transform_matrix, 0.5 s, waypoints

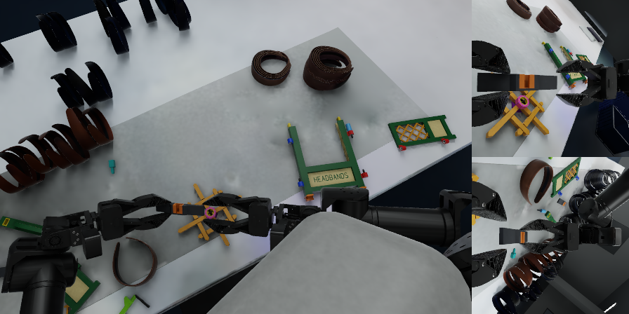R 326 24 150, 54 81 -22, 76 -36 55, 41. L 388 114 128, -12 -89 -44, -75 37 -54, 26. Camera 165 21 872, 34 -17 -93, -44 -90 0
right matrix: -0.365 0.759 0.539 0.326 0.461 -0.356 0.813 0.024 0.809 0.545 -0.220 0.150; gripper: 0.041
left matrix: -0.646 -0.755 -0.117 0.388 -0.266 0.366 -0.892 0.114 0.716 -0.545 -0.437 0.128; gripper: 0.026

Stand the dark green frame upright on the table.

right matrix: -0.251 0.858 0.447 0.343 0.804 -0.072 0.590 -0.119 0.539 0.508 -0.672 0.156
left matrix: -0.646 -0.754 -0.117 0.388 -0.265 0.366 -0.892 0.114 0.716 -0.545 -0.436 0.128; gripper: 0.000
